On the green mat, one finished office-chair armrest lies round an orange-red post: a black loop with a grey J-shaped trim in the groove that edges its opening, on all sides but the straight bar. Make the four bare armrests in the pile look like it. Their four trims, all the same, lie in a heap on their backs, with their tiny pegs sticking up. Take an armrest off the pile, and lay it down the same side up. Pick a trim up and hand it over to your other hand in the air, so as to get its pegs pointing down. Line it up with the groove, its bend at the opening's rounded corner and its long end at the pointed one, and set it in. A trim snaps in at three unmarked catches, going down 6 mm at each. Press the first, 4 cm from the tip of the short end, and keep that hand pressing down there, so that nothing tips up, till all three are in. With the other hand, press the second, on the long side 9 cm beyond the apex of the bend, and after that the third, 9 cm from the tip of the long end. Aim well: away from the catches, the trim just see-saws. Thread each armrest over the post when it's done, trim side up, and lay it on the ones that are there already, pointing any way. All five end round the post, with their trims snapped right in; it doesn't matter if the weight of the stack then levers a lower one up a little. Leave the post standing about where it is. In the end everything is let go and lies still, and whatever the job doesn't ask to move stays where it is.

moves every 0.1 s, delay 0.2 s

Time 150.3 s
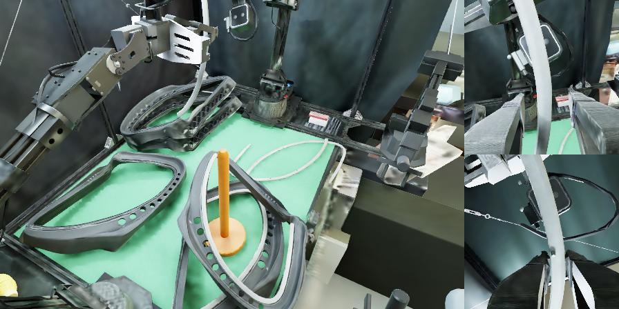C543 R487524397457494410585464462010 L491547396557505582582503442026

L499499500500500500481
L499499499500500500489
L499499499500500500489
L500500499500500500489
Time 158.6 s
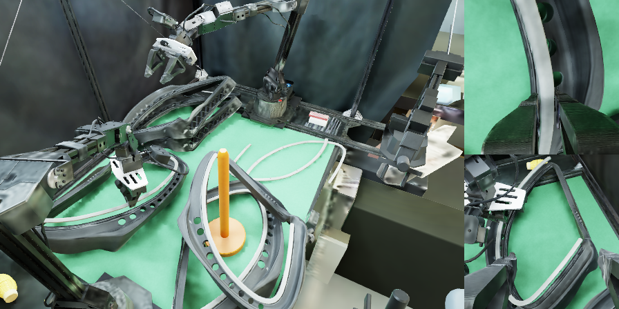C543 R444600441445539426424513564060 L434656375497599487561492421011

R499505498496501495500
R499505498496501494500
R498508499497501493500
R499505498497501495500
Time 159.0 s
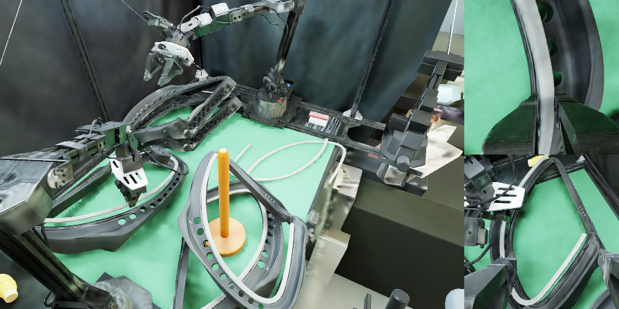C543 R444602441446539426426519564060 L434656375497599487561492421011

R499502499498500497500
R500501498
R501501498
R501501498
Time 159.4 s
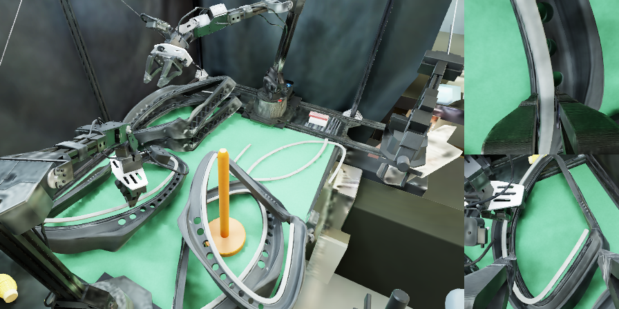C543 R443603442446540426427522564060 L434656375497599487561492421011

R500501498
R501500498
hold
hold
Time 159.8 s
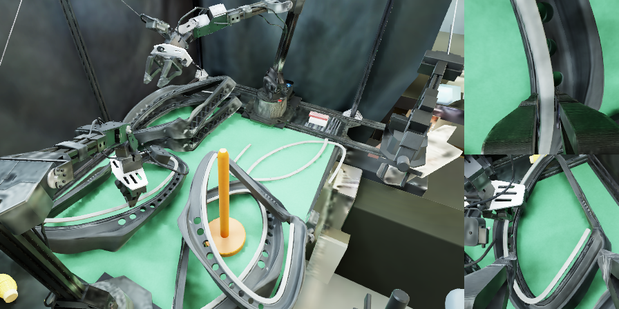C543 R443603441447540425427523564060 L434656375497599487561492421011

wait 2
L500501501
L499502500
L499505501498499500490
L498508500
L497509500
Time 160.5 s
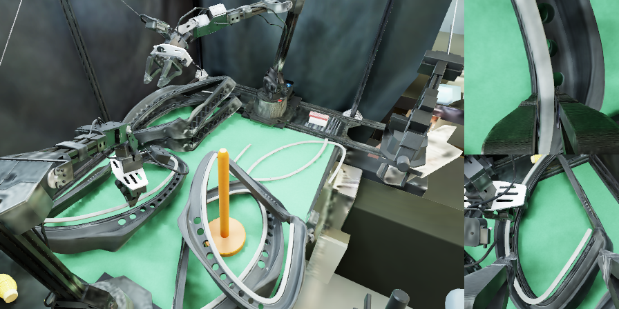C543 R443603441447540425427524564060 L434657375497599486561491421011

L497509501498499500490
L497509500
L497508500
L497506500
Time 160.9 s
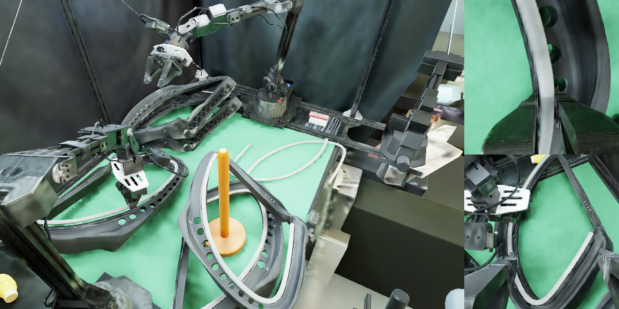C543 R443603441447540425427524564060 L433659375497599484561489422011

L497505499
L498504499
L499503499
L498503499
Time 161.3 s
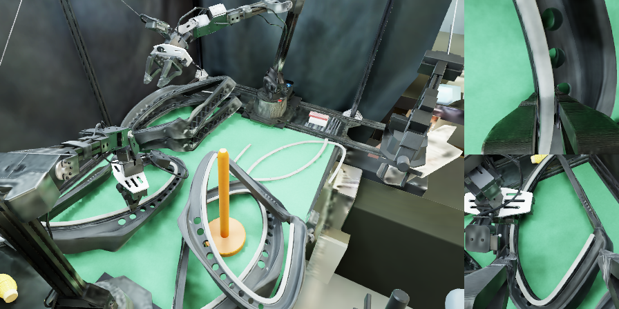C543 R443603441447540425427524564060 L433661375497599484562489422011

L498502499
L498501499
R499501500
R497506498501501497460
R494511497502502495460
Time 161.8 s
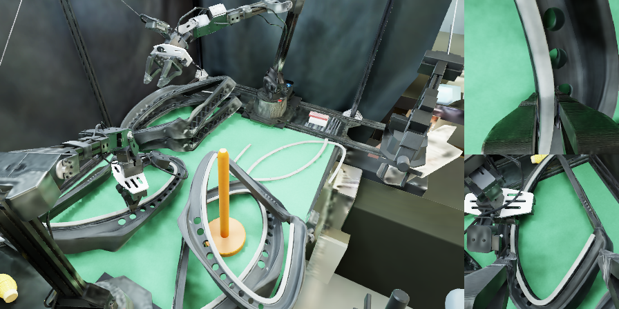C543 R443603441447540425427524564060 L433661375497599484562489422011

R488519495504504491460 L500501499500500500514
R485526493505505488473 L500500500500500500509
R483531490507506486487 L500500500500500500506
R482533488508505485500
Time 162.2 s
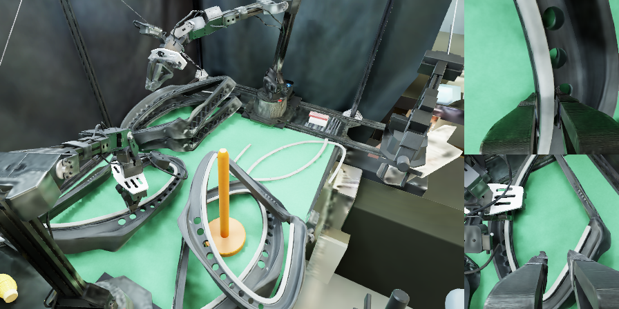C543 R438611441448550431436531570000 L433661375497599484562489422020

R488524490506503490500
R487524491507503490500 L500497500
R484527490507505487500 L500494501
R488519491506503491500 L500495501
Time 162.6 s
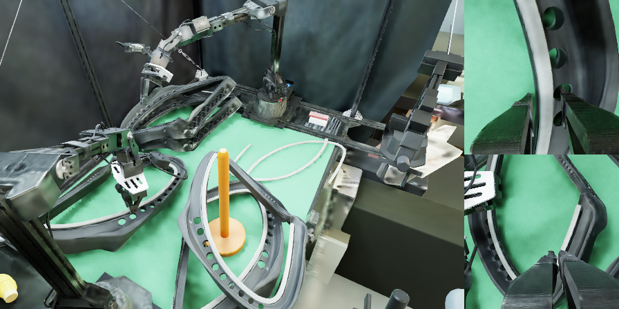C543 R433621439452562438446536576000 L433661375497599484562489422020

R489520489506503490500 L501488505
R485522488507505487500 L502482507
R483529485508506484500 L509478516
R483530484509506484500 L515478523
